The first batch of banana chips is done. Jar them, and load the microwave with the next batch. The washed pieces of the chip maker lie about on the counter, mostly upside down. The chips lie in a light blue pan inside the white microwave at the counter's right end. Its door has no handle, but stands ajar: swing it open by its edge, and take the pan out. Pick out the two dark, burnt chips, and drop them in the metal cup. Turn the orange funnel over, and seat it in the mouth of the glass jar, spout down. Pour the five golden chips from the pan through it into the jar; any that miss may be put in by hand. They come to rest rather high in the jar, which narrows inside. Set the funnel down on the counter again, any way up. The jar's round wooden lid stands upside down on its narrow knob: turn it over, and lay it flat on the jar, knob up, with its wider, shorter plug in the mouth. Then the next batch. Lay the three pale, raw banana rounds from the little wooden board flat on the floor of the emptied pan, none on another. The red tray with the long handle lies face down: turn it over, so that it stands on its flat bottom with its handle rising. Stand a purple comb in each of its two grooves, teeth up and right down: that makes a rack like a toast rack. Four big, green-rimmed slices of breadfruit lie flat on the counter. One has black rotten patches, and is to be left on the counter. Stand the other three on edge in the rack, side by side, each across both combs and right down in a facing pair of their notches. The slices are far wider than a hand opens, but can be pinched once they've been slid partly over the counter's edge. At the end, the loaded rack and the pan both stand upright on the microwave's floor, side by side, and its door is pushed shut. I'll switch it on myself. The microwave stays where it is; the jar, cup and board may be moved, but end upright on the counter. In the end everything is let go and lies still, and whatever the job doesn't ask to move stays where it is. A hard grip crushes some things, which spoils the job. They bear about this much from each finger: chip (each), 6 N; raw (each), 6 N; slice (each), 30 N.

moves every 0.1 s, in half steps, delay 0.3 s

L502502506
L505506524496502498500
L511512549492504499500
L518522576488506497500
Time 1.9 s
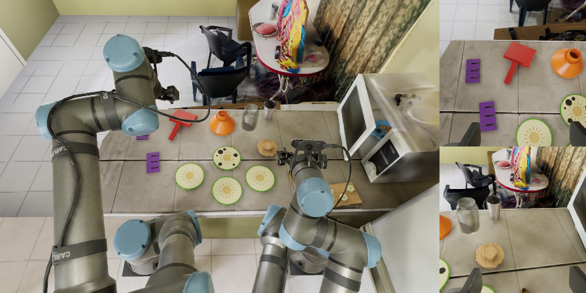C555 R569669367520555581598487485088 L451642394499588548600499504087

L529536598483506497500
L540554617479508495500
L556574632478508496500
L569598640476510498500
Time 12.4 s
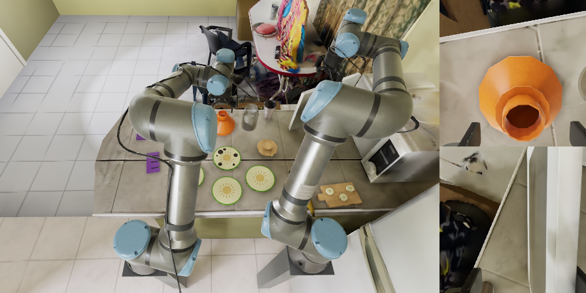C555 R623690473500600500543500409088 L506724459500600500599500485087

R503502532498518501500
R501502522500512500500
R502502520500512500500
R505500524500512500500
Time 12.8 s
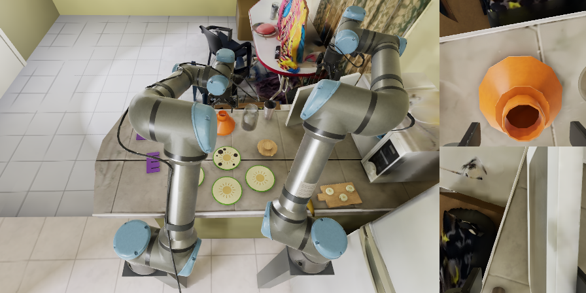C555 R624690478500600500534500406088 L506724459500600500599500485087

R511500532500518500500
R509502530500518500500
R508502529500518500500
R510502527498518501500
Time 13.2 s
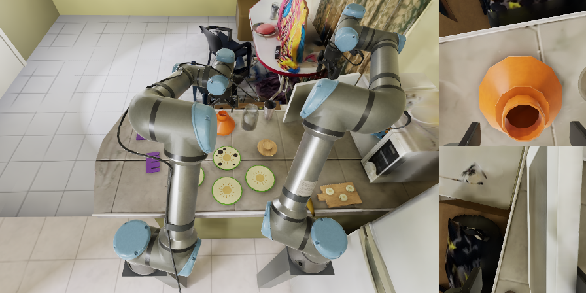C555 R625689483500600500524500403088 L506724459500600500599500485087

R511502529498518501500
R514502529500518500500
R514502527500518500500
R515502524500516500500
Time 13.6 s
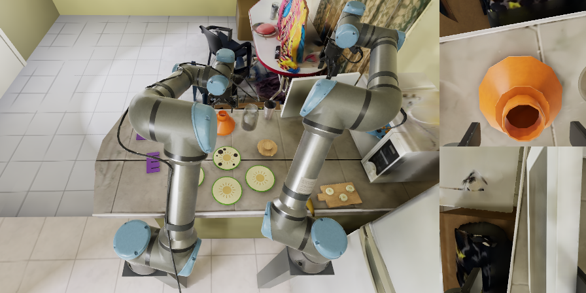C555 R627689489500600500513500401088 L506724459500600500599500485087

R509490516500512500500
R504478509500506500500
R502468503
R504470505500504500500
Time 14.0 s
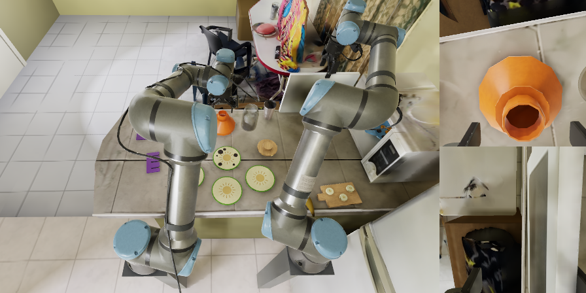C555 R629689493500600500503500400088 L506724459500600500599500485087

R502470503
R502470503
R502470503498502501500
R502480503
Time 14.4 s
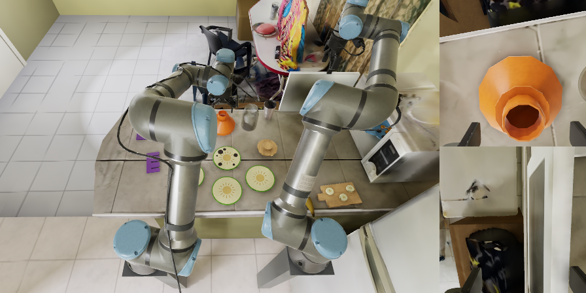C555 R630684494500600500501500400088 L506724459500600500599500485087

R501492502
hold
hold
hold
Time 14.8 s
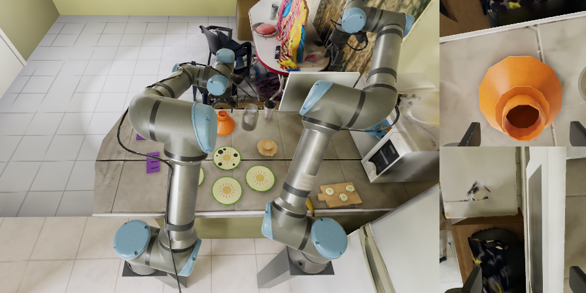C555 R630679495500600500499500400088 L506724459500600500599500485087

R502502499
R512500496502498496500
R523500491503496490500
R536494484507492485500
R544490478508490480500
R551488471510488476500
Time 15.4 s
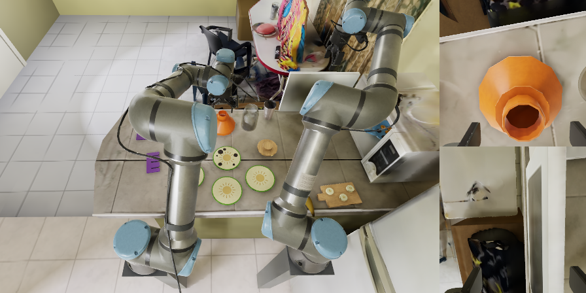C555 R631679495500600500499500400088 L506724459500600500599500485087

R555488460509486471500
R557488449511486470500
R558488436508486467500
R555486426508488467500
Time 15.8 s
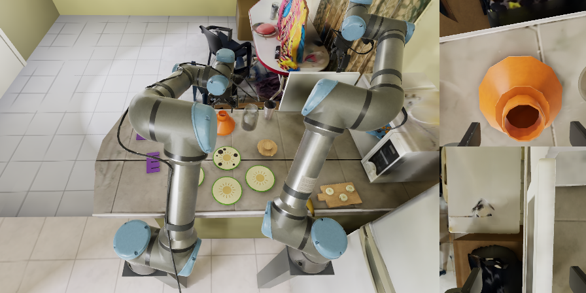C555 R640679491514599505506504400088 L506724459500600500599500485087

R551486414506488464500
R545488406506490464500
R540488398504490465500
R533490392503492466500
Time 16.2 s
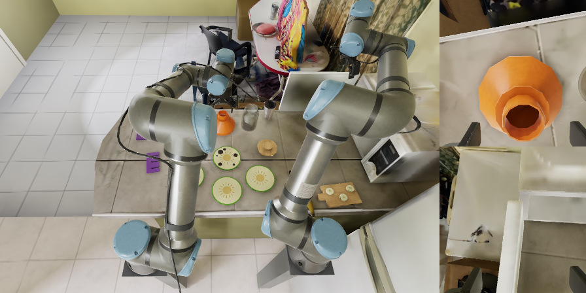C555 R650678479533594512515507401088 L506724459500600500599500485087

R527490390501494467500
R518494391502496469500
R512494397500498473500
R508494405501498477500
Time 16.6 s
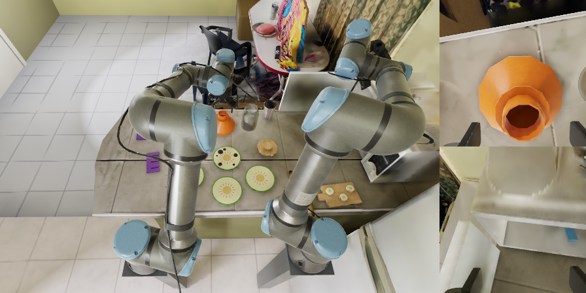C555 R657677460552584516522505403088 L506724459500600500599500485087

R504494420499498481500
R503496439499498486500
R500496463500500490500
R500496483
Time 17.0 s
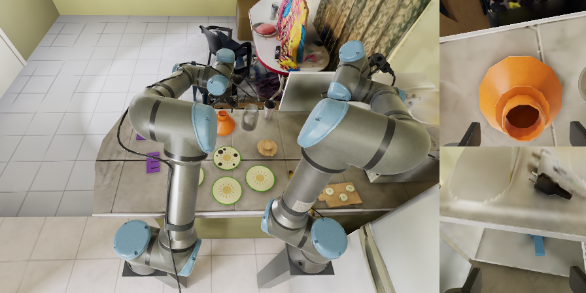C555 R659677442565574517525501403088 L506724459500600500599500485087

R499496496
R500496500
R500496500
R500496500
